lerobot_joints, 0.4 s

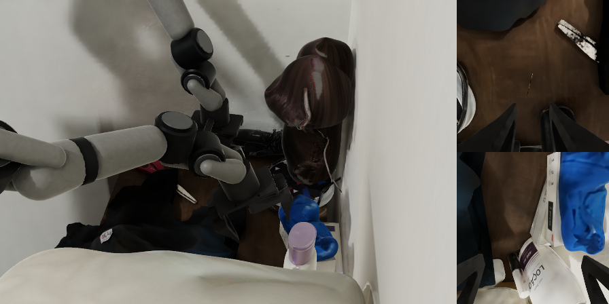R joints -49 32 -62 -93 -26 29 -54, 540 -68 139, 34 13 -93, 88 30 36, 89. L joints -81 27 -116 -73 34 15 -33, 427 197 76, 3 0 -100, -99 13 -3, 30. Camera 597 -948 934, -10 80 -59, 99 13 0
{"right_j1.pos": -49.3, "right_j2.pos": 32.1, "right_j3.pos": -62.4, "right_j4.pos": -93.3, "right_j5.pos": -26.4, "right_j6.pos": 29.3, "right_j7.pos": -54.2, "right_grip.pos": 99, "left_j1.pos": -81.4, "left_j2.pos": 27.1, "left_j3.pos": -115.9, "left_j4.pos": -72.9, "left_j5.pos": 33.8, "left_j6.pos": 14.9, "left_j7.pos": -33.3, "left_grip.pos": 34}

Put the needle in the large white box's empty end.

{"right_j1.pos": -49.3, "right_j2.pos": 32.1, "right_j3.pos": -62.4, "right_j4.pos": -93.3, "right_j5.pos": -26.4, "right_j6.pos": 29.2, "right_j7.pos": -54.1, "right_grip.pos": 99, "left_j1.pos": -78.1, "left_j2.pos": 28.3, "left_j3.pos": -114.0, "left_j4.pos": -71.6, "left_j5.pos": 29.3, "left_j6.pos": 13.6, "left_j7.pos": -33.4, "left_grip.pos": 34}
